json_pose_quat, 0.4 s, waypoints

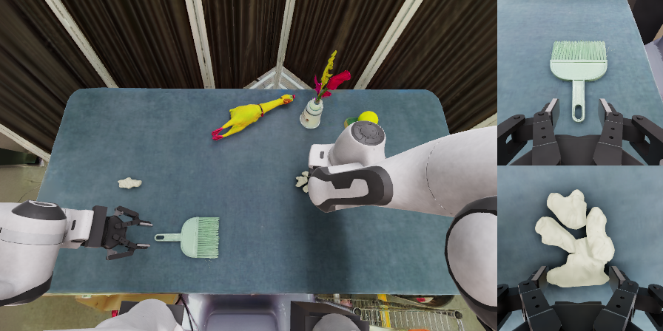R 446 -230 15, 0 0 -100, 99 -14 0, 68. L 234 290 71, 6 -72 -69, -100 -8 0, 46. Camera 154 4 835, 38 2 -93, 7 -100 1
{"right": {"position": [0.446, -0.230, 0.015], "rotation": [0.003, -0.755, -0.655, 0.000], "gripper": 0.068}, "left": {"position": [0.234, 0.290, 0.071], "rotation": [0.265, 0.678, -0.623, 0.288], "gripper": 0.046}}

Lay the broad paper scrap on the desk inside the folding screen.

{"right": {"position": [0.446, -0.219, 0.070], "rotation": [0.002, -0.755, -0.656, 0.001], "gripper": 0.028}, "left": {"position": [0.235, 0.290, 0.071], "rotation": [0.263, 0.678, -0.623, 0.288]}}
